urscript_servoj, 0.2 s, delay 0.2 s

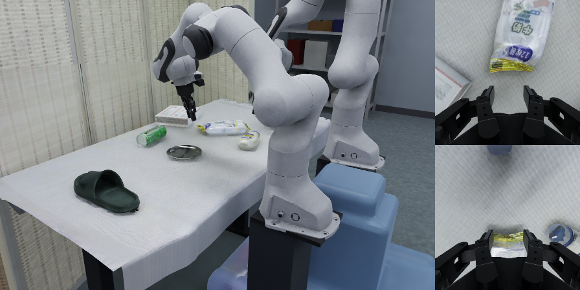R joints -6 1 -2 -155 30 159 51, 425 -311 93, 14 15 -98, -74 67 0, 45. L joints -5 51 -28 -79 12 123 46, 639 -103 88, -11 -18 -98, -85 52 0, 45. Camera -375 1088 573, 55 -75 -37, -81 -59 0
servoj([-0.1126, 0.0104, -0.0401, -2.7010, 0.5264, 2.7830, 0.8818]) # right
rq_move(120) # right
servoj([-0.0904, 0.8836, -0.4947, -1.3735, 0.2040, 2.1553, 0.7980]) # left
rq_move(121) # left

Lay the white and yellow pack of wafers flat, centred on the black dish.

servoj([-0.1174, 0.1804, 0.0116, -2.6526, 0.7569, 2.8941, 0.6859]) # right
servoj([-0.1104, 0.9539, -0.4751, -1.3757, 0.2280, 2.2267, 0.7865]) # left
